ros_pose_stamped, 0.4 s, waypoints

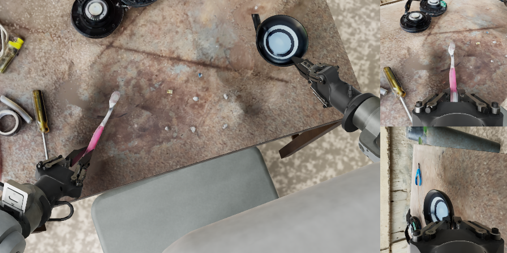R 336 -304 49, 81 23 -54, -53 -12 -84, 7. L 310 139 39, 44 -53 -72, -71 -70 8, 13. Camera 123 -1 1009, 17 -6 -98, -35 -94 0
right_pose: {position: {x: 0.3360, y: -0.3036, z: 0.0494}, orientation: {x: -0.693, y: 0.539, z: -0.282, w: 0.386}}
right_gripper: {position: 0.0068}
left_pose: {position: {x: 0.3102, y: 0.1391, z: 0.0392}, orientation: {x: 0.861, y: -0.346, z: 0.327, w: 0.178}}
left_gripper: {position: 0.0132}

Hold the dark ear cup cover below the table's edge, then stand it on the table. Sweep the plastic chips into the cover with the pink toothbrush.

right_pose: {position: {x: 0.3060, y: -0.2680, z: 0.0461}, orientation: {x: -0.722, y: 0.502, z: -0.265, w: 0.396}}
right_gripper: {position: 0.0000}
left_pose: {position: {x: 0.3099, y: 0.1054, z: 0.0368}, orientation: {x: 0.755, y: -0.551, z: 0.319, w: 0.159}}
left_gripper: {position: 0.0000}
